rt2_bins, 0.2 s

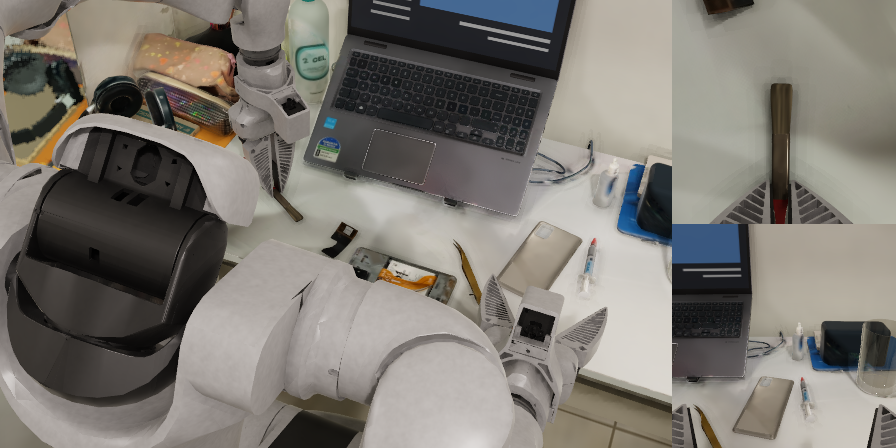R 360 -248 184, 94 3 -35, 2 -100 -1, 119. L 568 212 17, -3 -4 -100, -84 54 1, 10. Camera -361 -288 1009, 64 27 -72, 39 -92 0

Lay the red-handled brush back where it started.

0 128 128 128 128 128 128 3 129 127 127 128 127 128 255
